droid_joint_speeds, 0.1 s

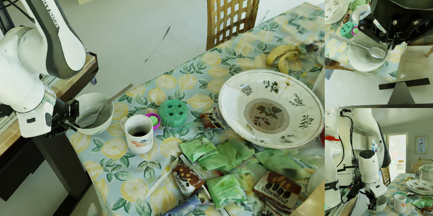R joints 0 8 -9 -164 75 159 -72, 282 -37 81, 6 32 -94, -17 -93 -33, 5. Camera 729 -345 749, -28 57 -77, 90 44 0

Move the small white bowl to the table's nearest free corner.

[0.01, 0.00, -0.01, 0.00, 0.00, 0.00, 0.00, 1.00]
